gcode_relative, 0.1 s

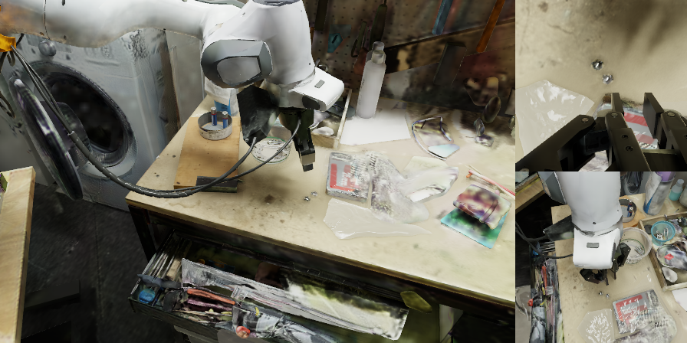R 796 -191 85, 22 -6 -97, 20 98 -1, 24. Camera 505 -723 617, 24 69 -68, 95 -32 1

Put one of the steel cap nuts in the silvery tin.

G91 G1 X1.0 Y-1.7 Z-2.3 A0.2 B0.0 C0.1 S24.0
